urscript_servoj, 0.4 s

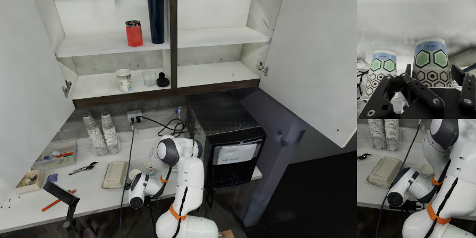R joints -20 38 44 -139 -148 125 146, 528 225 55, 83 3 -56, -4 100 -1, 78. Camera -355 110 1235, 78 -16 -60, -21 -98 0
servoj([-0.3415, 0.6600, 0.7676, -2.4290, -2.5897, 2.1734, 2.5439])
rq_move(30)

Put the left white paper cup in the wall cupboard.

servoj([-0.3564, 0.6183, 0.7860, -2.4456, -2.5764, 2.1931, 2.5534])
rq_move(29)
